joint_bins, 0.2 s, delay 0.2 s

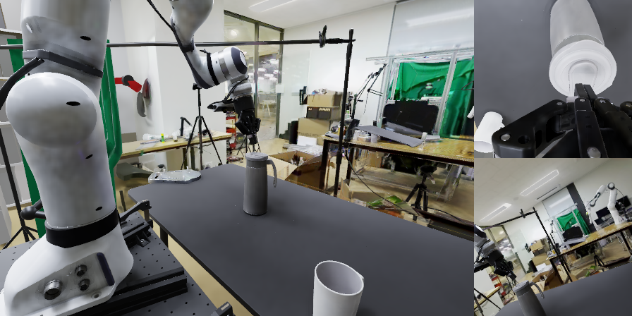R joints -6 14 26 -116 -29 119 117, 559 108 286, 3 -34 -94, 99 13 -2, 0. Camera -21 -492 456, 62 74 -27, 77 -64 0

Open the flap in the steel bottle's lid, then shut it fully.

130 131 127 131 125 126 134 0
